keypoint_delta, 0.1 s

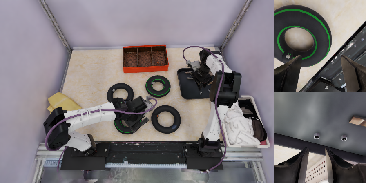R 369 917 532, 1 100 -2, 89 0 45, 31. L -55 874 289, 26 95 17, 56 -1 -83, 72. Camera 979, -3 88 48, 100 4 0

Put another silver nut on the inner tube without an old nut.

R502512497494500499502501503 L499517498502500494498500503
